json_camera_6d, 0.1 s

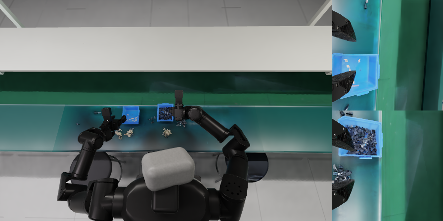R 78 -1 1248, 3 -5 100, 100 0 -3, 59. L -323 40 1264, 7 -36 93, 100 -3 -9, 60. Camera 1297, -2 -41 -91
{"right": {"position": [0.078, -0.001, 1.248], "rotation": [0.003, -0.999, -0.053, 1.000, 0.004, -0.029], "gripper": 0.059}, "left": {"position": [-0.323, 0.040, 1.264], "rotation": [-0.060, -0.933, -0.355, 0.996, -0.031, -0.086], "gripper": 0.060}}

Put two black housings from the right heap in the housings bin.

{"done": true}
